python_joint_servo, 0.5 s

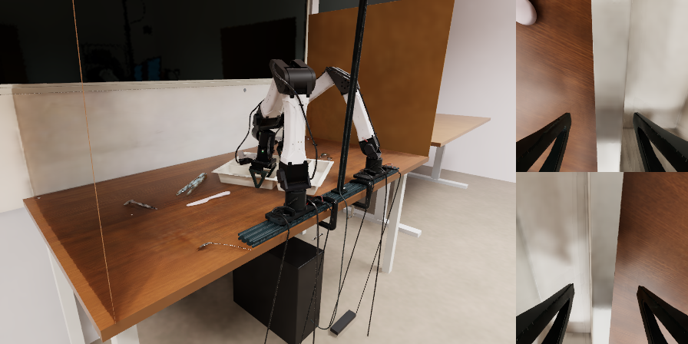R joints 18 114 78 -47 1 -9, 372 -133 39, 9 3 -100, 43 -90 2, 69. L joints -26 89 46 -43 -7 -49, 235 161 35, 9 8 -99, 41 -91 -4, 69. Camera -530 913 428, 69 -66 -31, -69 -72 0
right.servo_j([0.305, 1.994, 1.362, -0.826, 0.014, -0.151])
right.gripper.move(0.069)
left.servo_j([-0.446, 1.557, 0.803, -0.754, -0.121, -0.855])
left.gripper.move(0.069)

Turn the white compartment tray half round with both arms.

right.servo_j([0.306, 1.940, 1.409, -0.915, 0.004, -0.142])
right.gripper.move(0.070)
left.servo_j([-0.406, 1.506, 0.982, -0.942, -0.082, -0.692])
left.gripper.move(0.070)
